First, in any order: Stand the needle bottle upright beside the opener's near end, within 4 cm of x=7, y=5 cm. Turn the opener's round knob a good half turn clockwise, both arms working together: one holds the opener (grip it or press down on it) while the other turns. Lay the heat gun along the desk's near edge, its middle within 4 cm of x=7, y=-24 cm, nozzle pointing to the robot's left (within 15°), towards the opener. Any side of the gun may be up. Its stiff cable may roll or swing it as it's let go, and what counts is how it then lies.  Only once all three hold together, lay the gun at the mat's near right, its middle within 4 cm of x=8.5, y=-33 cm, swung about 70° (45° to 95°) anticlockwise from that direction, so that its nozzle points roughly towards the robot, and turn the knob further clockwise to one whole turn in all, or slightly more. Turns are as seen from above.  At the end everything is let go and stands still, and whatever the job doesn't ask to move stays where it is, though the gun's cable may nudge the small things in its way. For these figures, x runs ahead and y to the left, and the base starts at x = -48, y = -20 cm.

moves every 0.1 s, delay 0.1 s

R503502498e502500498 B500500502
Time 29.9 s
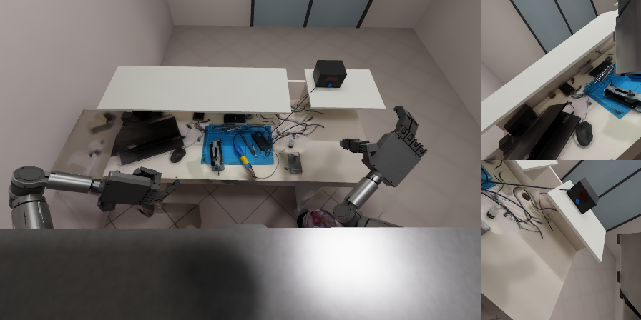C562 R619650349490574567401496489162e616619247 L405673327475532591597505525168e391623243 E500561

R510507489498501499500e505501493 L502501499
R522512479497503497500e512501486 L502501499
R534517469496504496500e518500481
R543519460494505495500e524499474 L502501499
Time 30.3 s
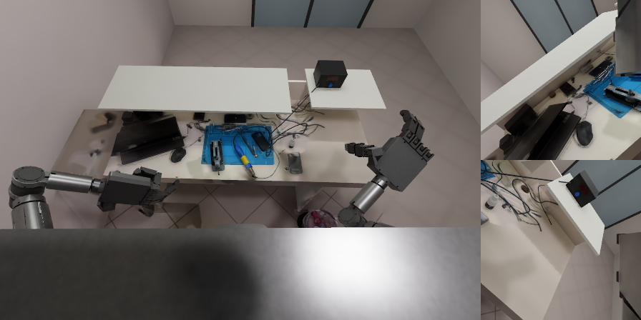C562 R626653344494576565400499492162e621619243 L405673327475532591597505525168e391623243 E500561

R552518451493505493500e529496469
R558515445493505491500e533491465
R563510438492505490500e537485462
R563502435492504489500e540478461
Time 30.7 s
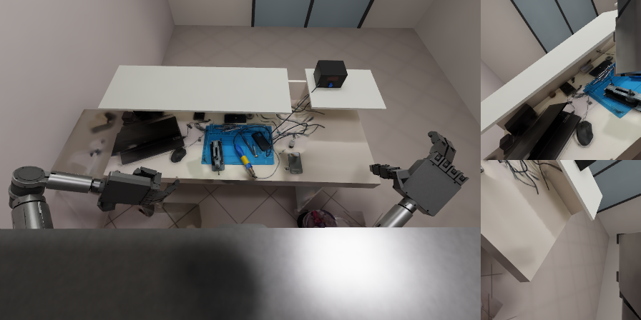C562 R649659323508581558401511498162e634616230 L405673327475532591597505525168e391623243 E500561

R565492433491502487500e543470461
R562482435490501486500e544461463
R556472440491499486500e541454469
R551464447490496486500e540446475
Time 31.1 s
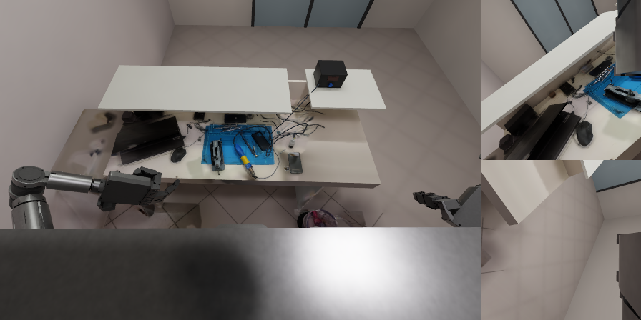C562 R676653297525584547405530498162e652602216 L405673327475532591597505525168e391623243 E500561

R543459456489494486500e538440484
R533455468489492487500e534438496
R522455479489490488500e529437508
R511456490489487489500e524438519
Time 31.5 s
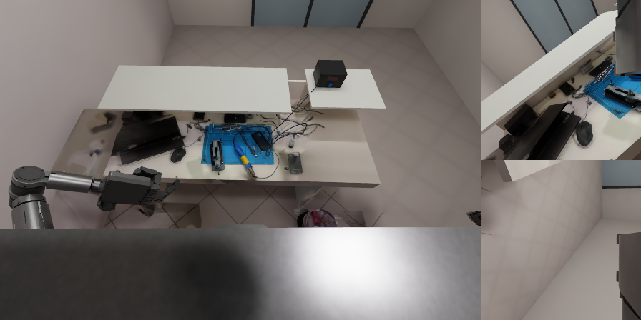C562 R692634281538584539413547483162e667577211 L405673327475532591597505525168e391623243 E500561

R500462500488486492500e519442529
R491469508488485494500e513448538
R482478513488484496500e507458545
R473485515487484498500e502466551
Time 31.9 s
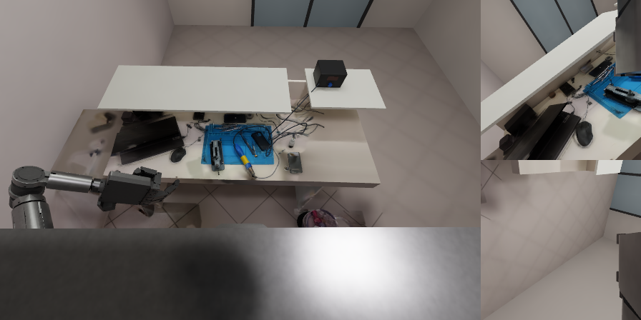C562 R691619283539586534425551457162e674554224 L405673327475532591597505525168e391623243 E500561

R467494516487485500500e497475553
R464500515488485501500e494484551
R460508510488486503500e491494550
R460512507488488504500e488501547
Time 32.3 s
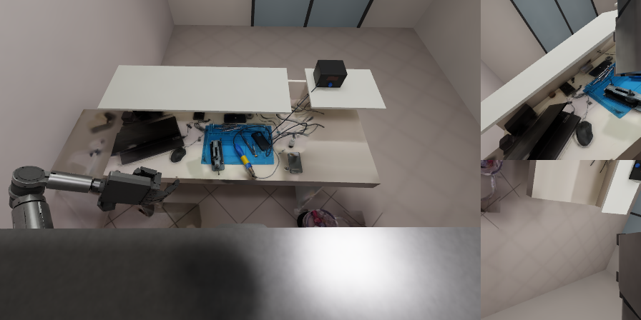C562 R676616290532591527438541433162e673544246 L405673327475532591597505525168e391623243 E500561

R463513504489489504500e487505542
R466514500490491504500e487508534
R469513499491493504500e488510528
R476511497493495504500e490510522
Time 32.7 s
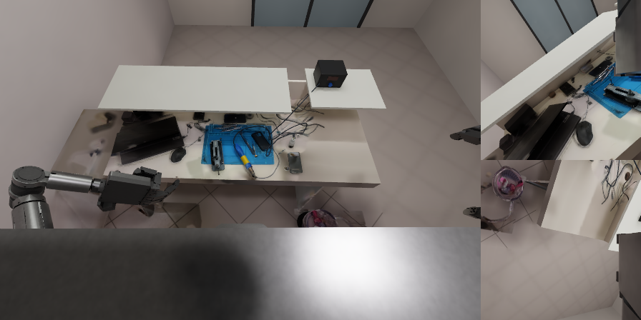C562 R660621292522596517448526419162e668545262 L405673327474532591597505525168e391623243 E500561

R483509497495496503500e493509515
R491506497497498501500e496506508
R498502497e499503502
R501501498
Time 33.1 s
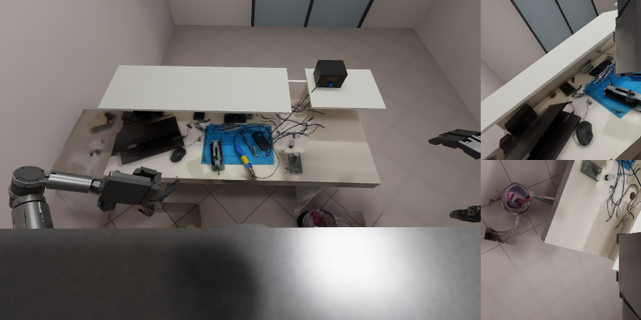C562 R653624292517598512451519415162e664548269 L405673327474532591597505525168e391623243 E500561

R502500498
R502500498
R502501498
R502501498
R502500499
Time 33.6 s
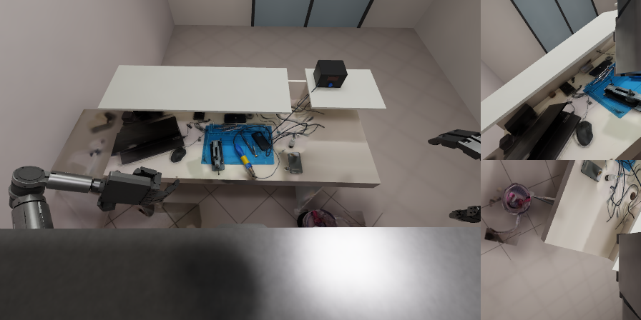C562 R653624292517598512451519415162e664548269 L405673327474532591597505525168e391623243 E500561

hold
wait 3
B504502502
B509505502
B513507503
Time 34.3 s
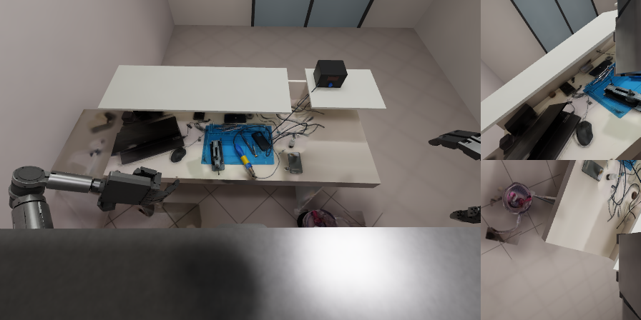C562 R653624292517598511451519415162e664548269 L405673327474532591597505525168e391623244 E500561

B516509504
B517510504
B518510504
B518510504
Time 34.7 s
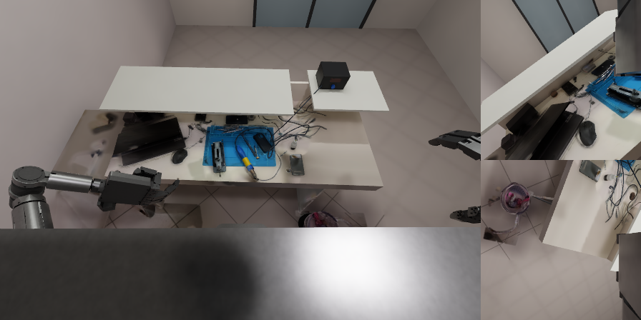C561 R650621295517598512452519414162e661545272 L402670329474532591596505526168e388620245 E500561

B518510504
B518510504
B518511504
B518511504
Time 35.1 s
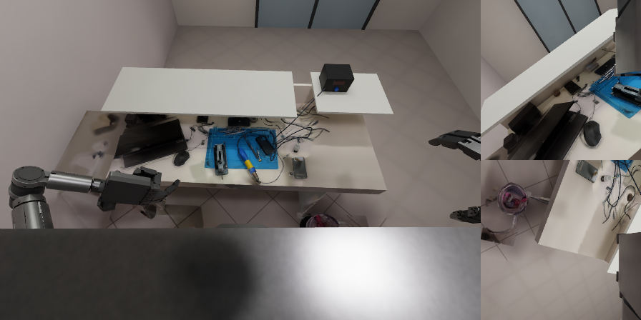C562 R647622294518598511451519415162e658546272 L400671331475532591597505525168e385622247 E500561

B518511504
B518510504
B518510504
B518510504
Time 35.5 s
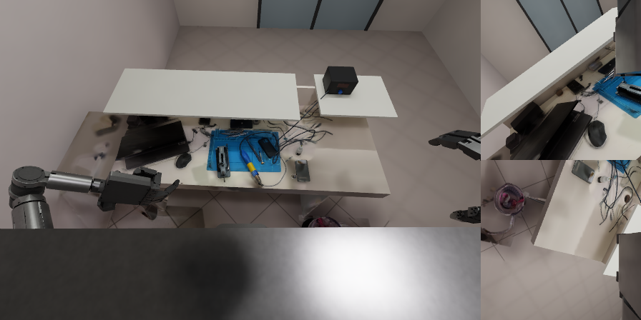C562 R646624293517598512452519414162e658548271 L398673326474532591596505526168e385623243 E500561

B518510504
B518510504
B518510504
B518510504
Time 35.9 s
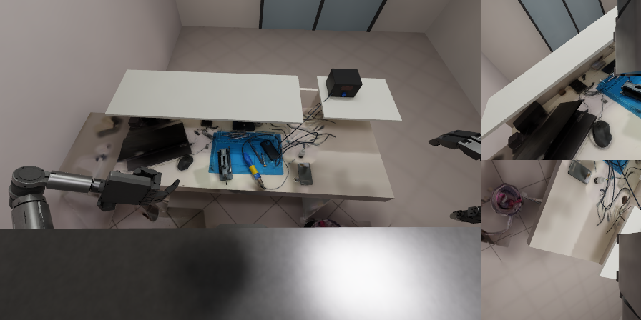C562 R648624294517598512452519414162e660548272 L400673327474532591596505526168e387623244 E500561

B518511504
B518511504
B518511504
B518510504
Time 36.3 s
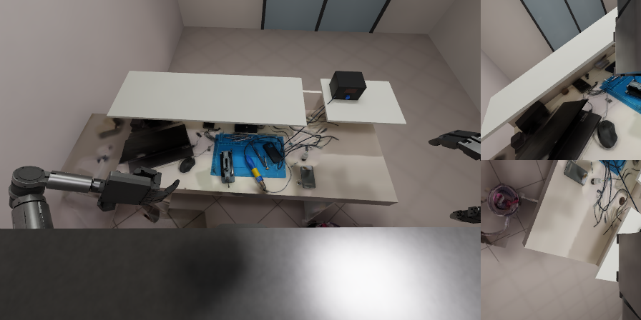C562 R646624296517598511452519414162e657548273 L398673330474532591596505526168e384624246 E500561

B518510505
B518510504
B518510504
B518510504
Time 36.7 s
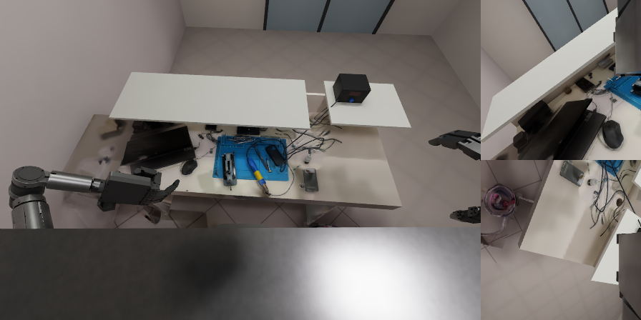C561 R648623298517598511452519415162e659547275 L400672332474532591597505526168e386622249 E500561

B518510504
B518510504
B518510504
B518511505
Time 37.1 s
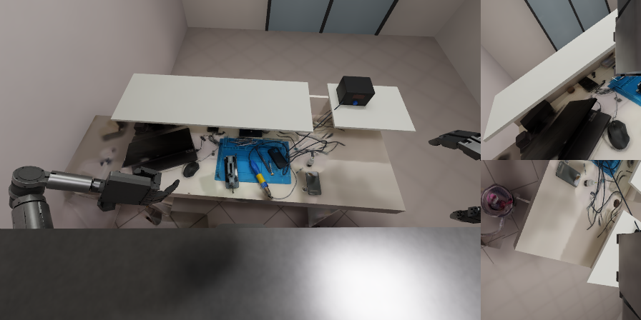C562 R648625293517598511451519415162e659549270 L400674328474532591597505525168e386624245 E500561

B518511505
B518511504
B518510504
B518510504
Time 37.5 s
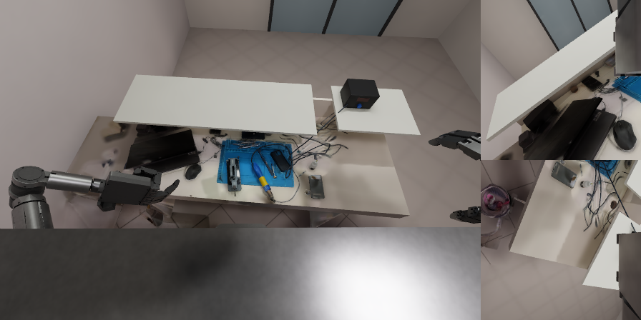C562 R648624295517598512452519414162e659548272 L399673328474532591596505526168e386623245 E500561

B518510504
B518510504
B518510504
B518510504
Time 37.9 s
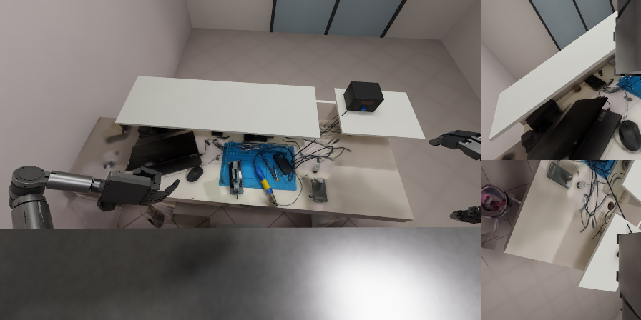C562 R644622293517598512452519414162e656546270 L396671327474532591596505526168e383621243 E500561

B518510504
B518510504
B518510504
B518511504
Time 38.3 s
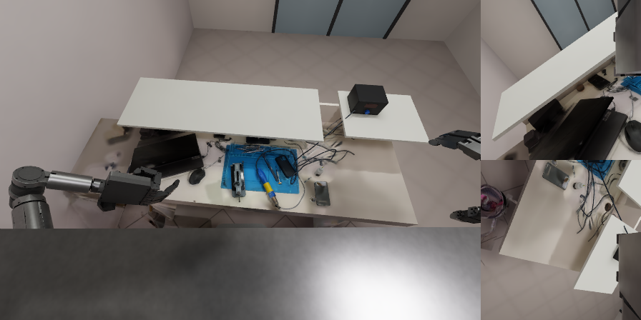C562 R649623292517598512452519414162e660547270 L401672326474532591596505526168e387622242 E500561

B518511505
B518511504
B518510504
B518510504
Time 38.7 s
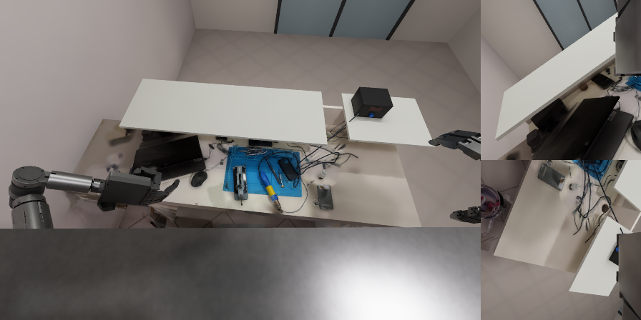C562 R646620296518598511451519415162e657543274 L398669334475532591597505525168e383619250 E500561

B518510504
B518510504
B518510504
B518510504
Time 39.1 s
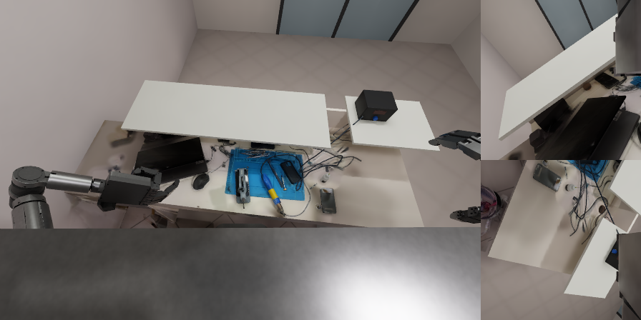C562 R648624291518598511451519415162e659548269 L400673328475532591597505525168e386623245 E500561

B518510505
B518510505
B518510504
B518510504
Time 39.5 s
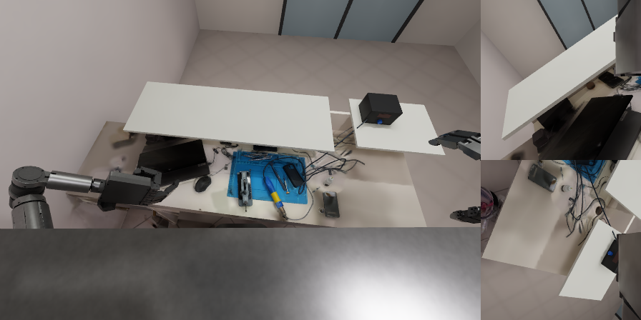C562 R651623298517598512452519414162e663547276 L403672330473532591596505527168e390622246 E500561

B518510504
B518510504
B519510504
B519511504
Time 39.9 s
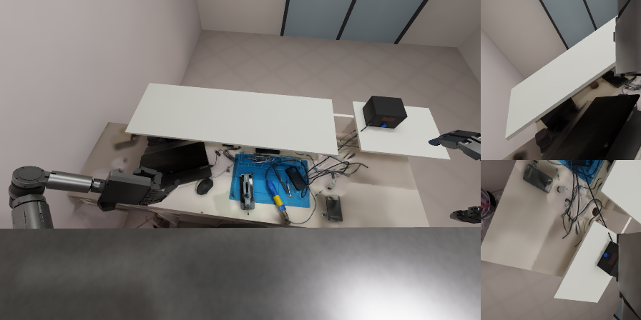C562 R649627295517598512453519414162e661551272 L401676326473532591596505527168e388626242 E500561

B519511504
B518511504
B518510504
B518510504
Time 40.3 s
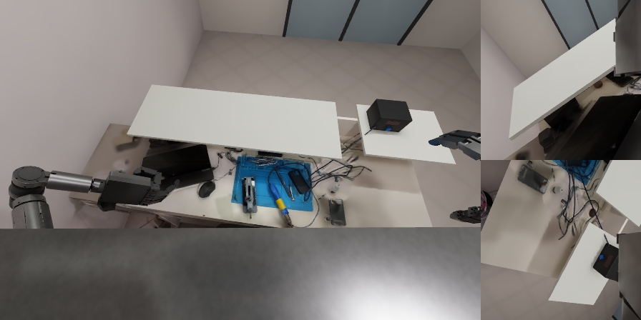C562 R646624292518598511451519415162e658548269 L399673328475532591597505525168e384623245 E500561

B518510504
B518510505
B518510505
B518510504
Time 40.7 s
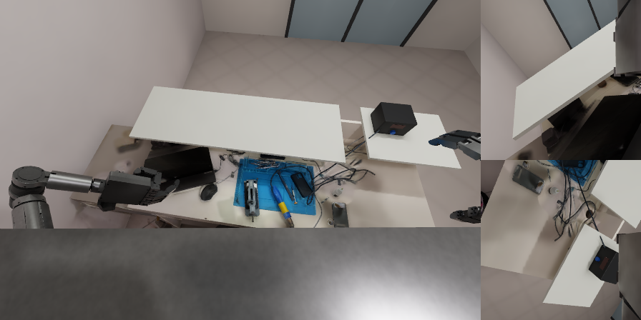C562 R652621296517598512452519414162e663545273 L404670328474532591596505526168e391620245 E500561

B518510504
B518510504
B518510504
B518510504
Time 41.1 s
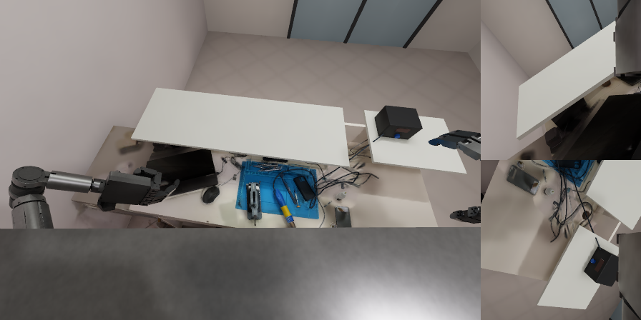C562 R648623288517598511452519414162e659547265 L400672322474532591596505526168e386622238 E500561

B518510504
B518510504
B518510504
B518510504
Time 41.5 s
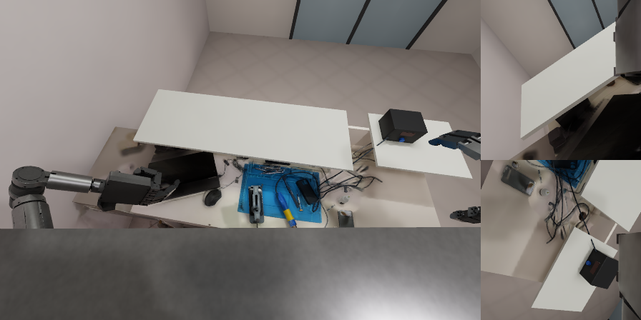C561 R648624296517598512452519414162e659548274 L399673329473532591596505527168e386623245 E500561

B518510504
B518510504
B518510504
B518510504
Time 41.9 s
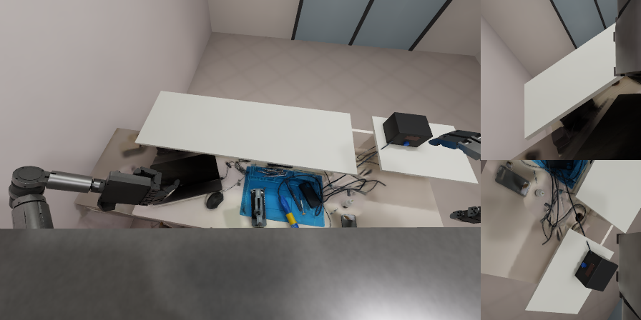C562 R644624286518598511451519415162e655548264 L396673323475532591597505525168e382624239 E500561

B518511504
B518511505
B518511504
B518510504
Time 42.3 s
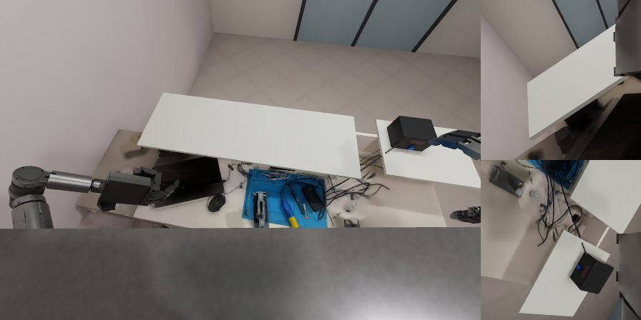C562 R643625297517598512453519414162e654549275 L394674329473532591596505527168e382625245 E500561

B514507503
B510505502
B506503502
hold
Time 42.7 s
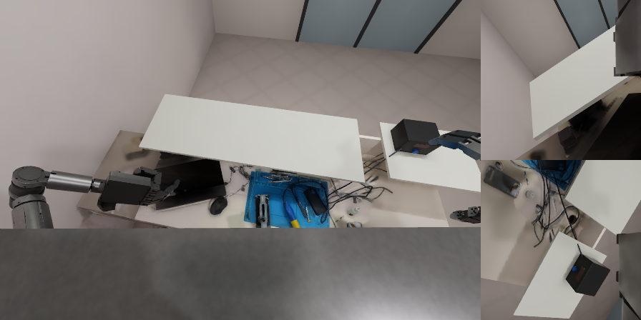C562 R648623293517598511451519415162e660547270 L401672329475532591597505525168e386623246 E500561

hold
hold
hold
hold
R499510501500499500475 L506506496496497499494
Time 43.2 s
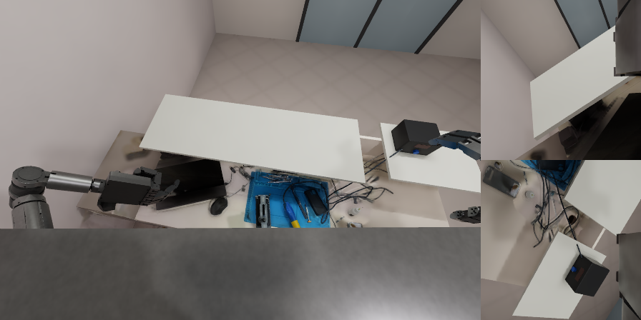C562 R648623293517598511451519415162e660548270 L401672329475532591597505525168e387623245 E500561

R499520503501498501475 L512512492492494498494
R499535504502497501472 L522519488488490497500
R499547505502496501480 L529525484484486497500
R499559505501495501474 L532528482482485496500
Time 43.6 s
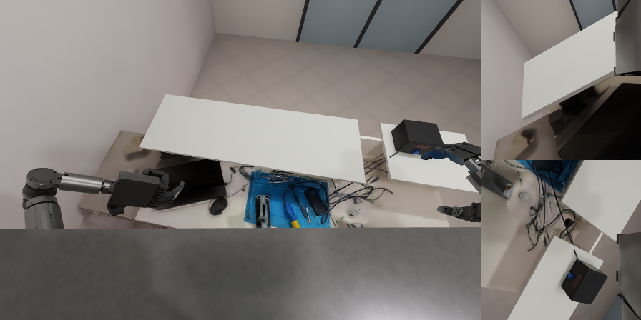C562 R647634296515598515453521414121e661558269 L407679325465546581593507537164e393623245 E500561

R498565507502495501480 L533529481482485495500
R495566506502494502474 L532528481482485495500
R495565508503493502480 L533528482482485495500
R496566507502494501485 L533529482481485496500
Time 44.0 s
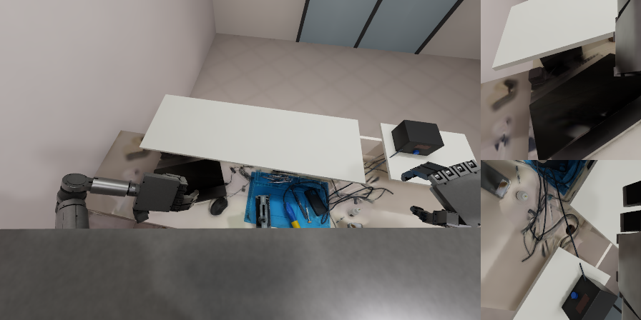C562 R648661300512597520460523411081e655585267 L420692316452568555582514555164e406622246 E500561

R496564507502495501491 L533528481481485496500
R495557505502496501500 L534528482482485495500
R495549503502497501500 L533528482482485495500
R495544502499499499500 L530525483483486496500
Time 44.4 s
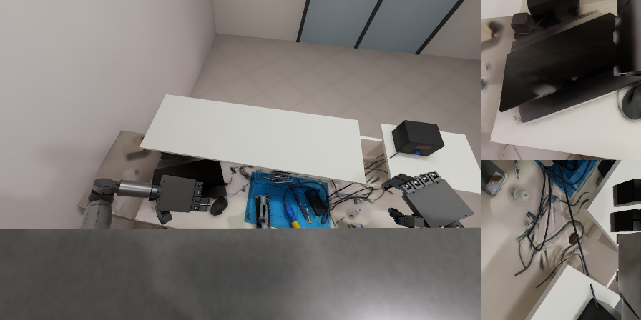C562 R647686304510597523465525410069e646608250 L434705307447582521569527567164e415621250 E500561

R499528499501499500500 L516516492492493498500
R499526503500499500500e492533495 L515515493493494498500
R502522503501499500500 L511512494494495499500
R501525504500501500500 L508509496496496499500e500526494
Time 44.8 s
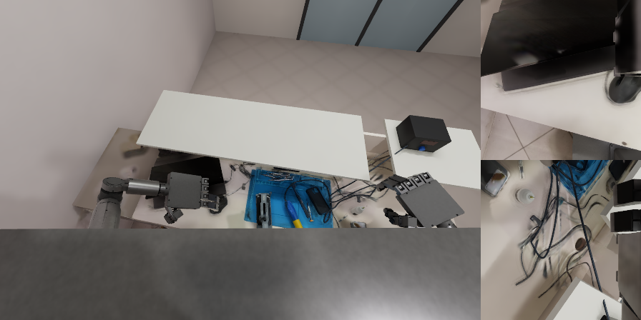C562 R645692304509597523467525409069e641616238 L441705301448586501561536571164e419621248 E500561

R502521503501500500500 L503506498498498499500e496528492
R500526504500500500500 L505507497497498499500
R501522503501499501500 L504506498
R500526504500500500500 L502503500
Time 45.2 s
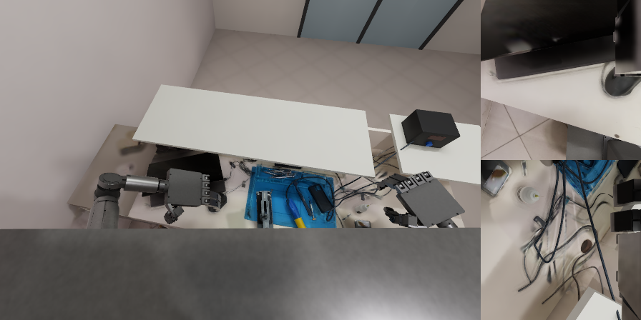C562 R647684307509597523467525409069e642609241 L444690301450586494557539572164e422614247 E500561

R501522503501500500500 L500503500e495528495
R500525504500500500500 L500503500e493529495
R502521503500499500500 L499503500
R501525504 L499503501
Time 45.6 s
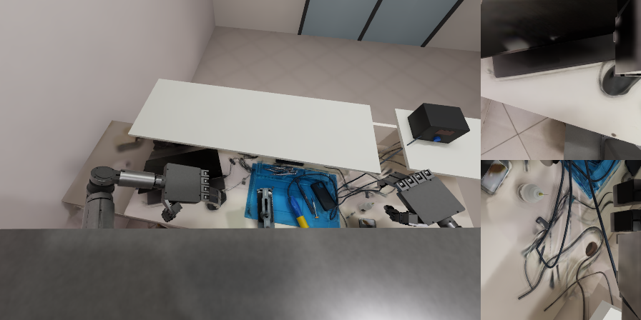C562 R646689306509597523466525409069e641615239 L444686300450586493558539572164e420620245 E500561

R501533505499502498500 L499498500
R501523504502500501500 L501495499
R500514502502498502500 L500494499e492527500
R502515502 L500492499e490524501
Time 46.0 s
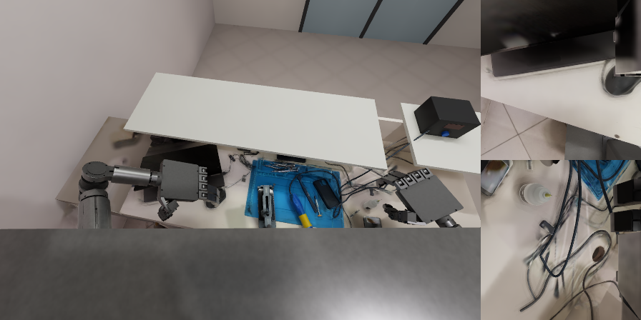C562 R649694308509597524466525409069e644619240 L447683300450587493558539572164e423624246 E500561

R501511501 L499492499
R500504500 L501490499
L501489498
L500492499
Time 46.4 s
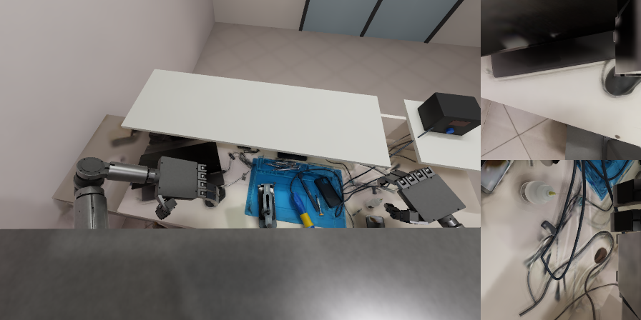C562 R645689308508597524467526409069e640615240 L442675298450586493557539572164e417621243 E500561

L500495500
L501497500
hold
hold
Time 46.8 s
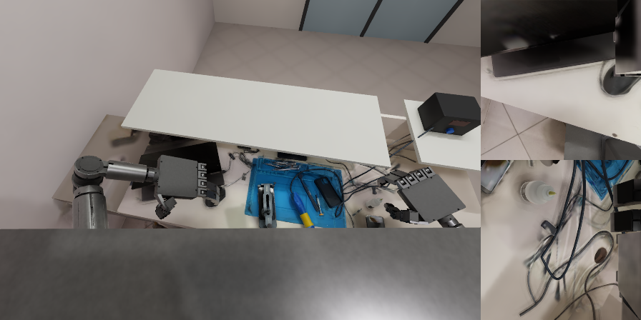C562 R645689308508597524467526409069e640616240 L442674298450586493557539572164e417621243 E500561

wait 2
R499510496
R498520492500498500500
R499533497498500499494 L500502501
R501525501500499500494
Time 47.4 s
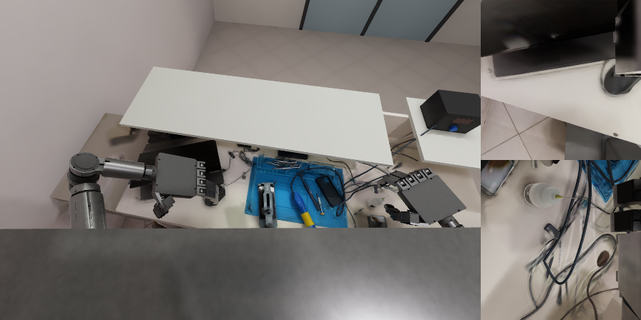C562 R644688307509597524468525409068e639615240 L441668300450586493558539571163e416620247 E500561

R500526503500500500500 L500498500
R502522502501500500500 L499495499
R501526503 L499493499
R501535504498502498500 L500492499
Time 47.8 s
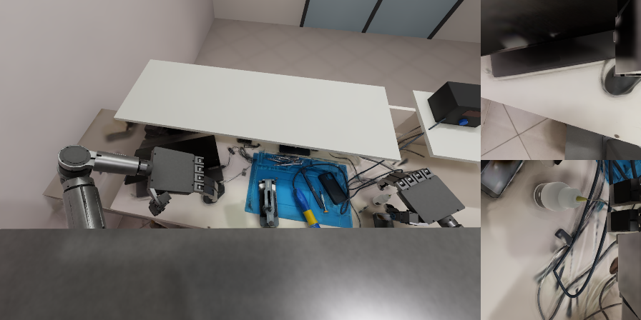C561 R644687309509597523468525409064e638613242 L441658301450586494558539572163e416618251 E500561

R501525503501499501500 L500492499
R501516502502498503500 L499492499
R503518503 L499491499
R501514502501499500482 L500491499
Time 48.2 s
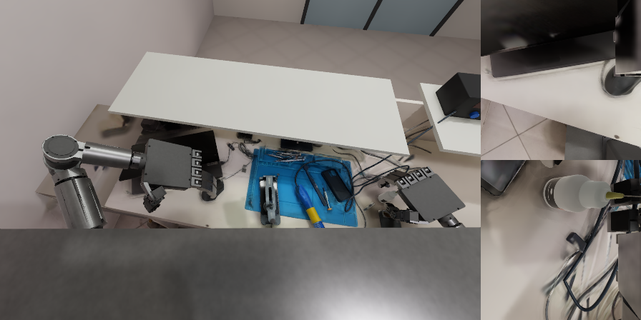C562 R644693311508597523468525409064e638619244 L441655302450586493558539572163e417622255 E500561

R500508501501499500482 L500491499
R500503501500500500479 L499490498
R501501500500500500485 L499491499
R500500500500500500495 L500492499
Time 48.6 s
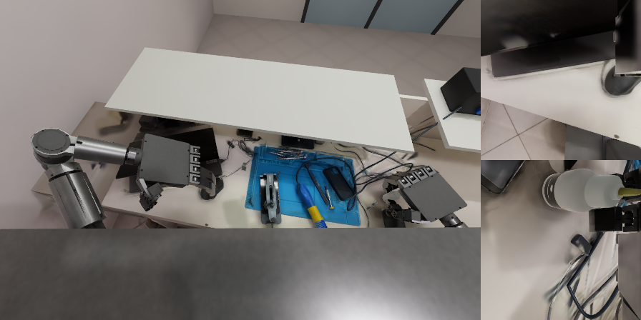C562 R643684309507597524469525408034e638611242 L440642299450586493557539572163e418613254 E500561

L500495499
L500497499
L500498500
R500500500500500500489
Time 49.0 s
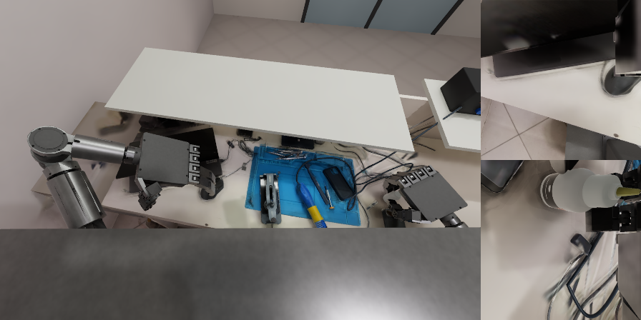C562 R643684309507597524469525408032e638611242 L440641299450586493557539572163e418613255 E500561

R500500500500500500489
R500501500500500500493
hold
hold
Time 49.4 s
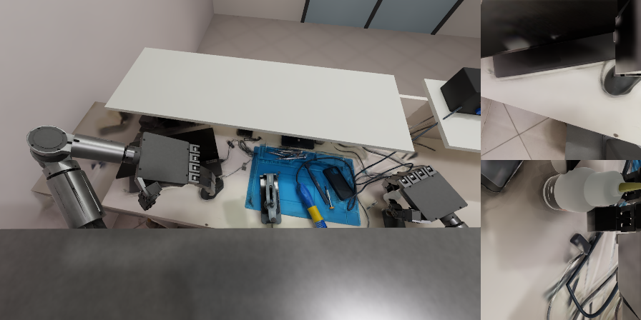C562 R643684309507597524469525408024e638611242 L440641299450586493557539572163e418613255 E500561

hold
R500496500
R500492500
R500487501
R500482500
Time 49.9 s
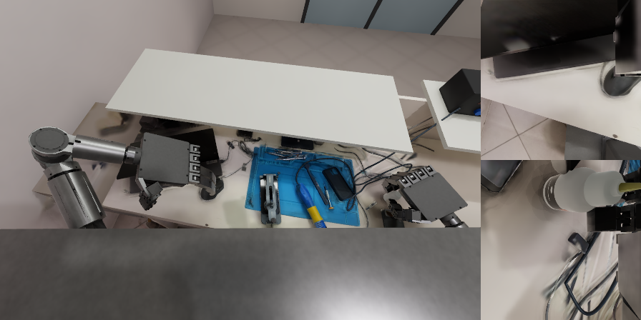C562 R643683309507597524469525408024e639610244 L440641299450586493557539572163e418613255 E500561

R500471499e535451564
R500456500e547434581 L500502499e502507504
R493436506501501504500e545427571 L500505500e502511505
R499437504e532436548 L500507501
